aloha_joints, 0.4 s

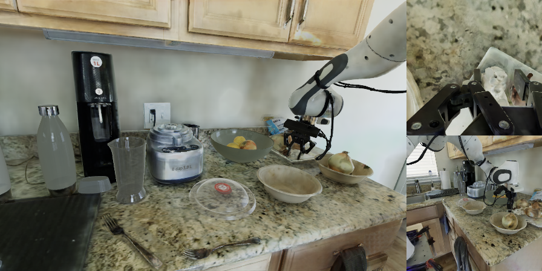R joints 15 43 -24 -95 30 141 40, 708 -79 41, 13 1 -99, 89 44 12, 45. Camera 93 668 394, 87 -39 -31, -39 -92 6
[0.257, 0.757, -0.422, -1.665, 0.517, 2.463, 0.690, 0.51]

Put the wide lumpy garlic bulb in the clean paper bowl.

[0.251, 0.806, -0.436, -1.567, 0.461, 2.337, 0.748, 0.46]
